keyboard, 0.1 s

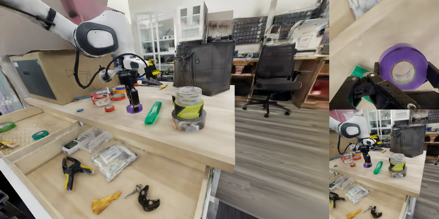R -154 223 487, 0 100 0, -45 0 89, 69. Camera 281, -3 44 90, 100 7 0

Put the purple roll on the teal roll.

> a1 r2 x40
